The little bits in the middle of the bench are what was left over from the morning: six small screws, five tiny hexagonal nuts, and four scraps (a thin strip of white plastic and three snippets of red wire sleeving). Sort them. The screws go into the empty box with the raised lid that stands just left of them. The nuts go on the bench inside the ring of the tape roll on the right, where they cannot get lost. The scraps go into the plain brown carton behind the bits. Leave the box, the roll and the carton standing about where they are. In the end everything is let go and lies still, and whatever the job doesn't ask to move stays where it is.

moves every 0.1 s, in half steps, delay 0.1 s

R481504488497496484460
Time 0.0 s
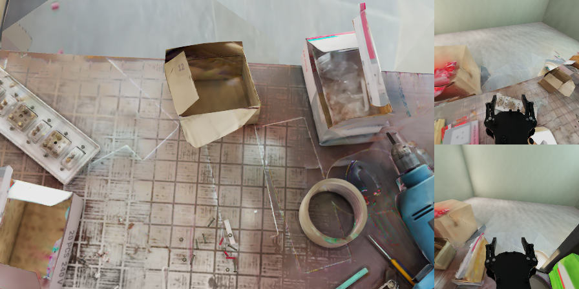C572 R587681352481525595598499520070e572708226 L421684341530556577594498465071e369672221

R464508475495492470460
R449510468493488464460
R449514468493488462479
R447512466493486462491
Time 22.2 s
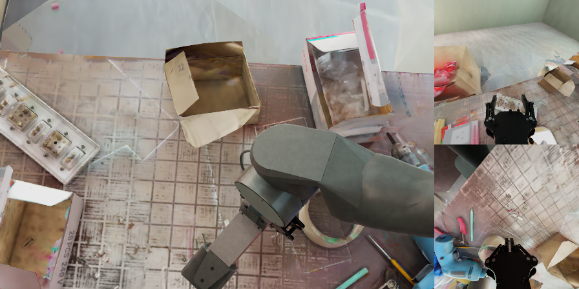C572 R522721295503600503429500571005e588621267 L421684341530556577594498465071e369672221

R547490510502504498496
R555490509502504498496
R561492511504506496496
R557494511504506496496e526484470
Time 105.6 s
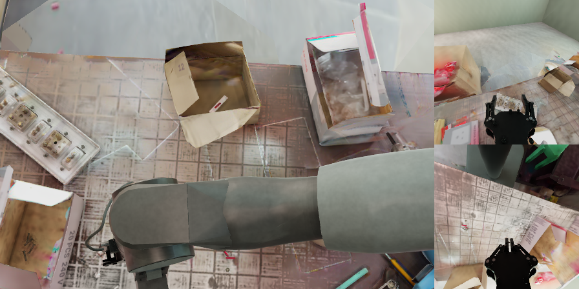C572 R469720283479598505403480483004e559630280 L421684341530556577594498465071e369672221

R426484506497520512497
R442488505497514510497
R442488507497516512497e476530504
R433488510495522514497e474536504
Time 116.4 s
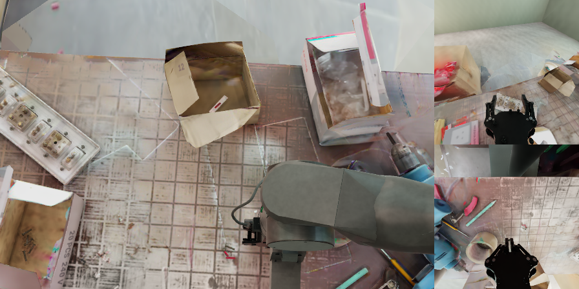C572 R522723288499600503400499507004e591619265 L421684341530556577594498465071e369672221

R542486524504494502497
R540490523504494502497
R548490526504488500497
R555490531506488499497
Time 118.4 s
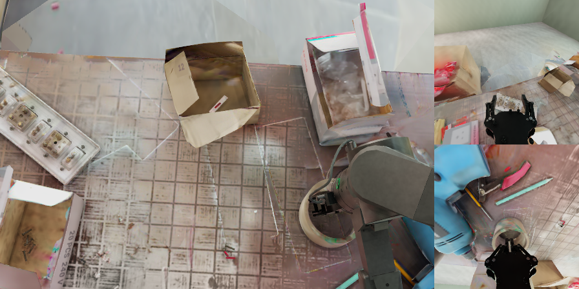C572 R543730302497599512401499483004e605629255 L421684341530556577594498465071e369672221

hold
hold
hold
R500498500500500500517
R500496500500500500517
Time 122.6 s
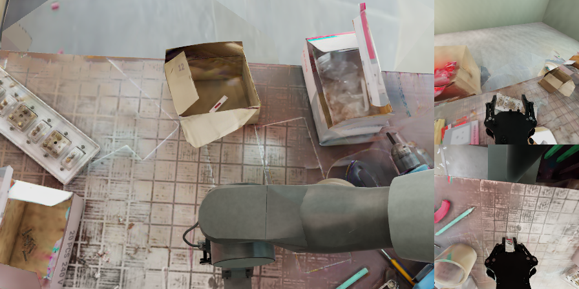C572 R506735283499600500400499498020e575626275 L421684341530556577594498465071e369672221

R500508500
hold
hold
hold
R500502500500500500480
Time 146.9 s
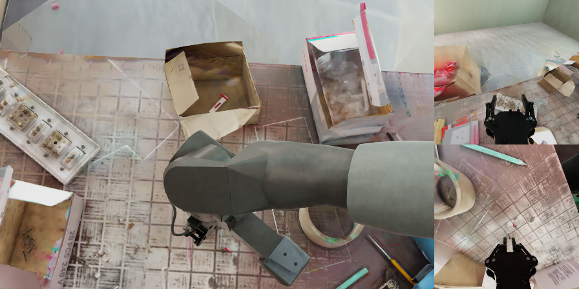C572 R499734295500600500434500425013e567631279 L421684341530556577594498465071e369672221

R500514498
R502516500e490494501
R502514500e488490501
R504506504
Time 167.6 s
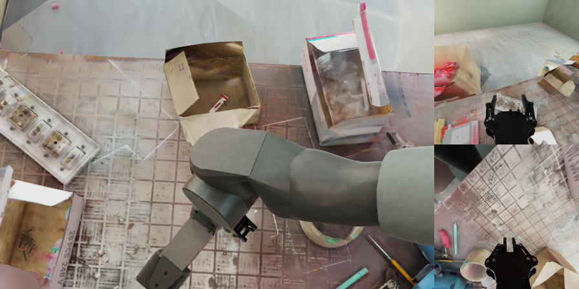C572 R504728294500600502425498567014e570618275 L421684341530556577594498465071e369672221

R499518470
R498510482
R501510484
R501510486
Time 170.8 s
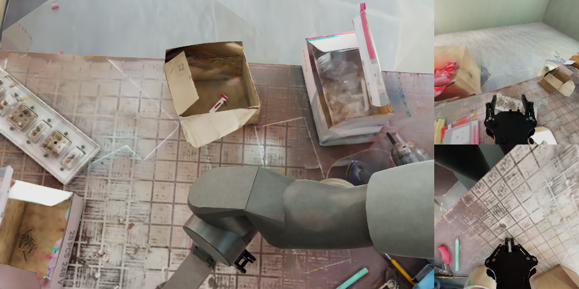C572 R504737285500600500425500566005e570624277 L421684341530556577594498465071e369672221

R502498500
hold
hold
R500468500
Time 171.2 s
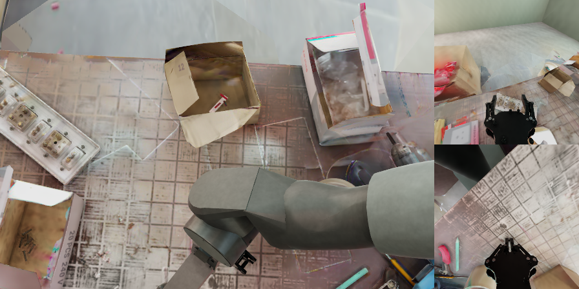C572 R504737285500600500425500566004e570624276 L421684341530556577594498465071e369672221

R500436500
R497450506
R497480506
hold
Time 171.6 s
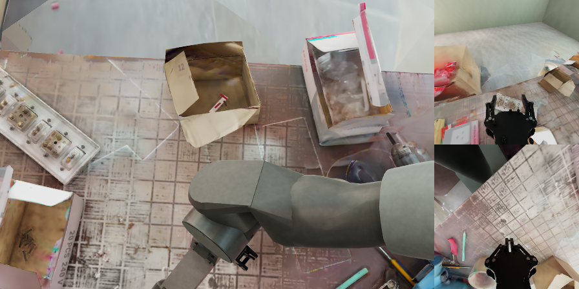C572 R504730286500600500425500566004e572619274 L421684341530556577594498465071e369672221

hold
R525488508498488500497
R552476516496476500497
R556474523498480498497
R556474523498480500497
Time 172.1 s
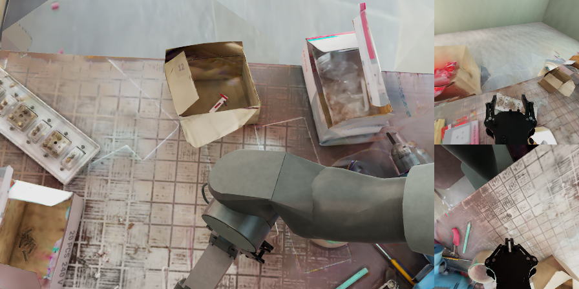C572 R510727287500600498418501557004e576617272 L421684341530556577594498465071e369672221

R560474525498476500497e554492471
R554478523500482500497e546498476
R552480522498478500497
R562478525496470500497
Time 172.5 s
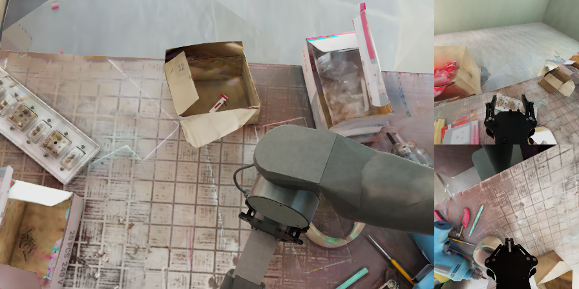C572 R521722290501600496409502542004e585615267 L421684341530556577594498465071e369672221

R544486520498484500497
R540490519498484500497
R548490518496470500497
R556492525496468502497
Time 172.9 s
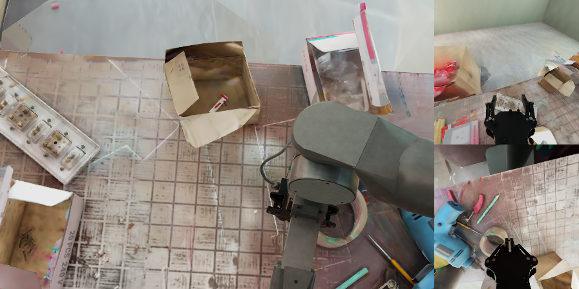C572 R530719294501600493403503524004e590614263 L421684341530556577594498465071e369672221

R552494522496468502497e529518485
R548502518494470503497
R539510515494468503497
R525522508494470504497
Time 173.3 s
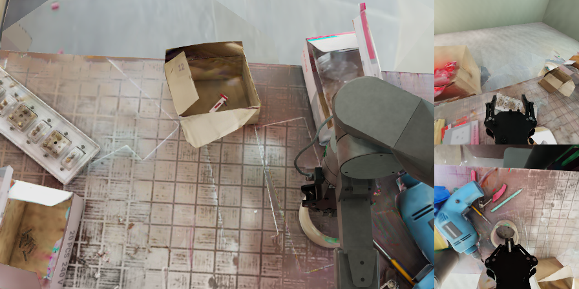C572 R541719297502599490400502499004e595617261 L421684341530556577594498465071e369672221

R510530501494470504497
R504532496496484502497
R499530494
R498518498
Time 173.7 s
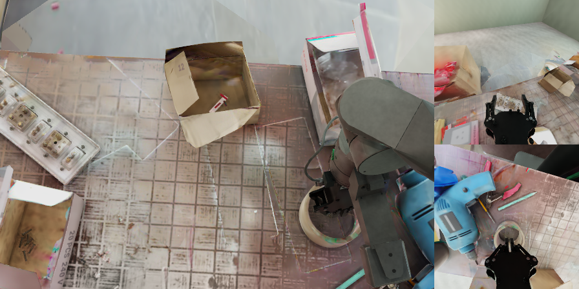C572 R544724298502599487401500483004e596622262 L421684341530556577594498465071e369672221

R498514498
R500514500e508520499
R500516496e508522499
R498510496
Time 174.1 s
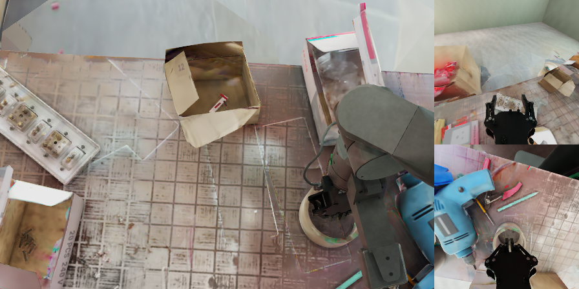C572 R544728297502599487401500483004e597625262 L421684341530556577594498465071e369672221

R498510498
R500512498
R500514496
R500508498
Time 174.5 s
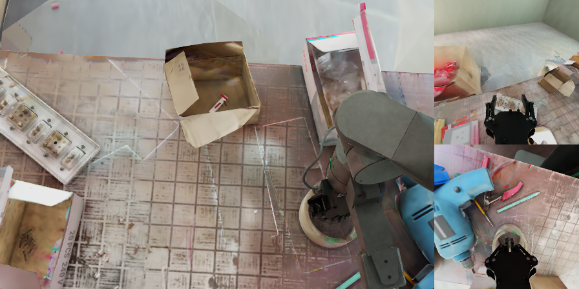C572 R544730297502599487401500483004e597627262 L421684341530556577594498465071e369672221

hold
hold
hold
R498498502500500500521
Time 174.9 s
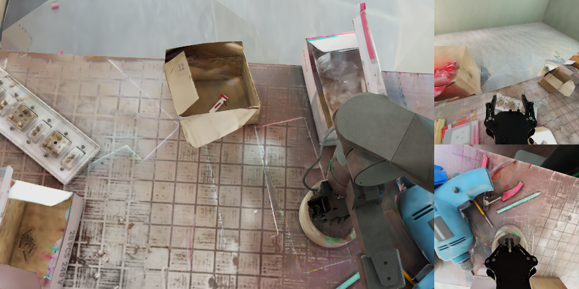C572 R544731296502599487401500483004e597627262 L421684341530556577594498465071e369672221

R498496502500500500521
R497474506500500500516
R497452512
R499440514
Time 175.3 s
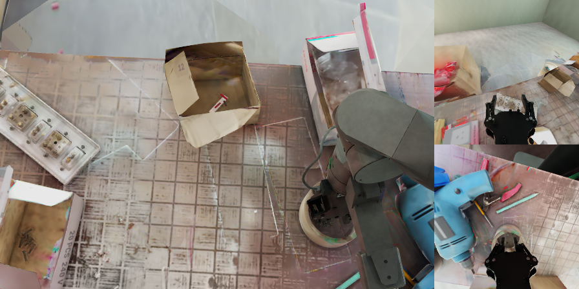C572 R543728296502599486401500483024e597625262 L421684341530556577594498465071e369672221

R499440510
R500446502
R500450496
R501456492
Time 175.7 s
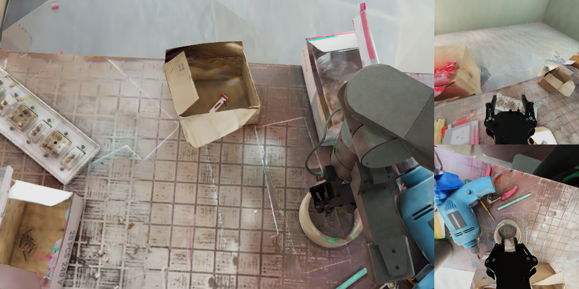C572 R543716297502599487401500483024e597619260 L421684341530556577594498465071e369672221

R501460490
R501464490
R501466490
R501470492e495466484
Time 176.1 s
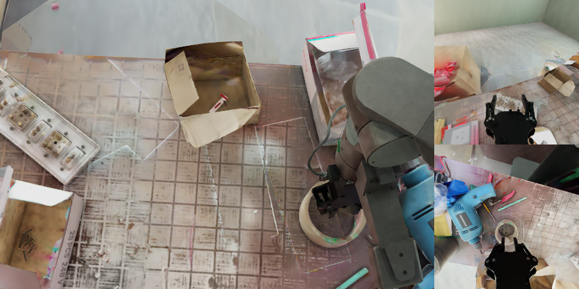C572 R543709295502599487401500483024e597613257 L421684341530556577594498465071e369672221

R501472492e495466484
R503474492
R503476492
R501480494
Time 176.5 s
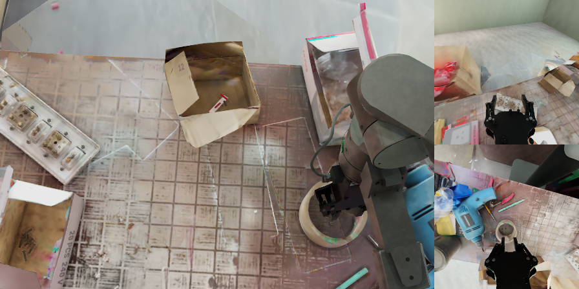C572 R542703293502599487401500483024e597609254 L421684341530556577594498465071e369672221

R501482494
R502488496
R502496498
hold
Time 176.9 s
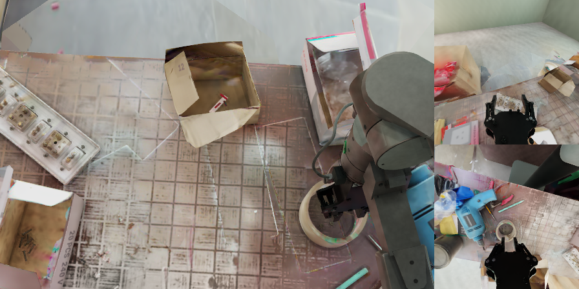C572 R542700293502599487401500483024e597607253 L421684341530556577594498465071e369672221

hold
hold
hold
hold
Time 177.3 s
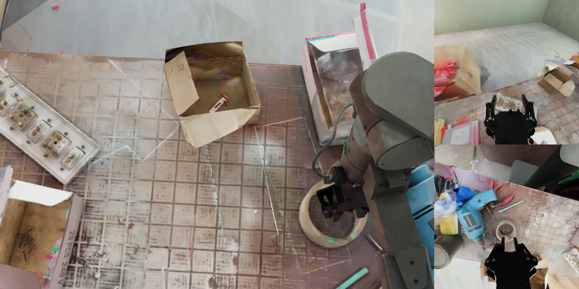C572 R542701292502599487401500483024e597607253 L421684341530556577594498465071e369672221

hold
hold
hold
hold
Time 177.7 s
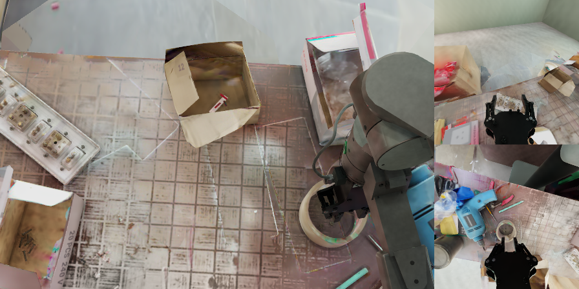C572 R543701292502599487401500483024e597607253 L421684341530556577594498465071e369672221

hold
hold
hold
hold
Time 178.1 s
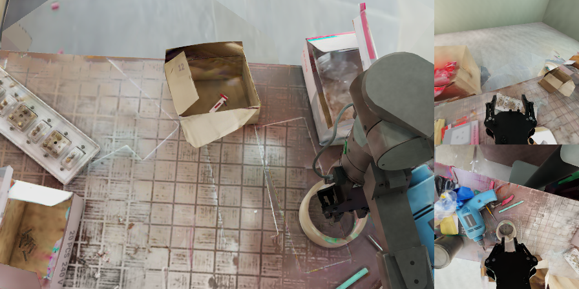C572 R543701292502599487401500483024e597607253 L421684341530556577594498465071e369672221

done
